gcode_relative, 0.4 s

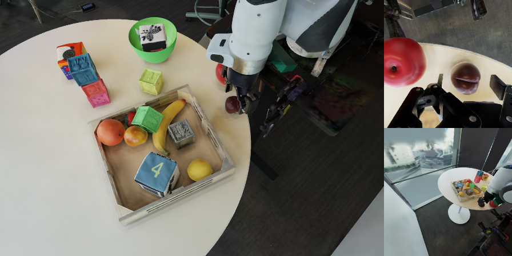R 393 18 44, -2 0 -100, 30 95 -1, 78. Camera 747 234 648, -30 -34 -89, -75 66 0

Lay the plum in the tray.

G91 G1 X-0.5 Y-0.1 Z-9.2 A0.0 B0.0 C0.0 S77.9
